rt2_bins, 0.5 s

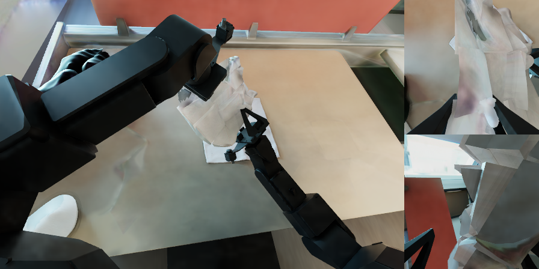R 459 49 223, 61 59 53, -46 -29 84, 100. L 469 148 325, 33 -31 -89, -70 -71 -1, 40. Camera 181 219 648, 44 -14 -88, -11 -99 10

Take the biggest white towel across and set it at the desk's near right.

0 132 131 161 125 129 130 9 129 129 130 129 128 129 255
